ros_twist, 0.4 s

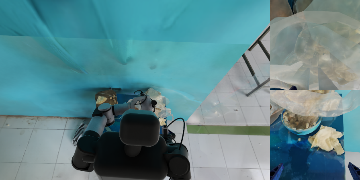R 251 -215 89, 82 12 -56, 14 -99 -1, 103. L 426 -132 124, 42 -19 -89, 41 -83 37, 16. Camera -134 -2 1277, 53 1 -85, 5 -100 3

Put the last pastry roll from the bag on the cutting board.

right_twist: {linear: {x: 0.000, y: 0.000, z: 0.000}, angular: {x: 0.00, y: 0.00, z: 0.00}}
right_gripper: {position: 0.103}
left_twist: {linear: {x: 0.014, y: -0.004, z: -0.015}, angular: {x: 0.00, y: 0.00, z: -0.02}}
left_gripper: {position: 0.015}
